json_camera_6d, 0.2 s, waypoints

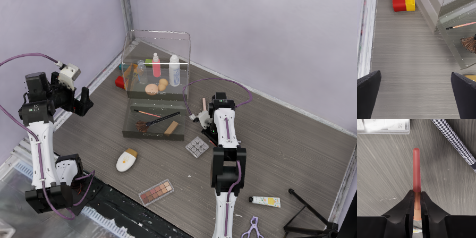R 168 115 1310, -2 54 84, 71 -59 39, 8. L -342 -75 1170, 44 -36 82, 86 44 -27, 89. Camera 1215, 0 -54 -84
{"right": {"position": [0.168, 0.115, 1.310], "rotation": [-0.705, -0.607, 0.367, 0.709, -0.587, 0.390], "gripper": 0.008}, "left": {"position": [-0.342, -0.075, 1.170], "rotation": [0.266, -0.825, -0.499, 0.857, 0.439, -0.269], "gripper": 0.089}}

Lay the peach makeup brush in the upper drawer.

{"right": {"position": [0.169, 0.107, 1.308], "rotation": [-0.699, -0.616, 0.363, 0.715, -0.591, 0.374], "gripper": 0.000}, "left": {"position": [-0.342, -0.075, 1.170], "rotation": [0.267, -0.825, -0.499, 0.857, 0.440, -0.269], "gripper": 0.089}}
